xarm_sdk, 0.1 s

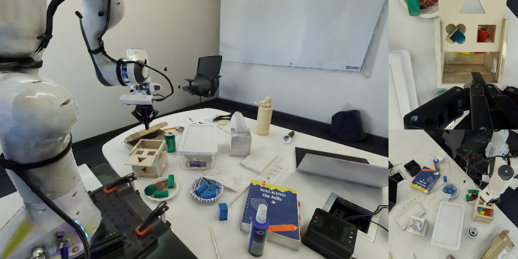R 411 285 247, -1 0 -100, -60 80 0, 0. Camera -3 -463 626, 63 64 -44, 71 -71 -3
arm.set_servo_cartesian([411.3, 284.5, 246.7, 179.7, -0.7, -143.3])
arm.set_gripper_position(1)

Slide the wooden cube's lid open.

arm.set_servo_cartesian([420.0, 300.6, 239.9, 179.6, -0.1, -142.7])
arm.set_gripper_position(0)
